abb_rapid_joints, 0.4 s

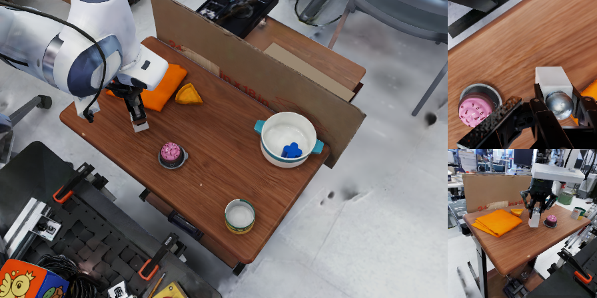R joints 17 21 -3 -130 3 149 39, 515 129 69, -2 0 -100, 46 89 -1, 31. Camera 300 -309 792, 34 28 -90, 65 -76 0
MoveAbsJ [17.4,21.4,-3.3,-129.8,3.1,149.2,38.9], vmax, fine, tool0;
g_MoveTo 30.5;

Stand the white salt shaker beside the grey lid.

MoveAbsJ [16.7,21.9,-3.5,-133.2,2.5,154.2,37.0], vmax, fine, tool0;
g_MoveTo 0.4;
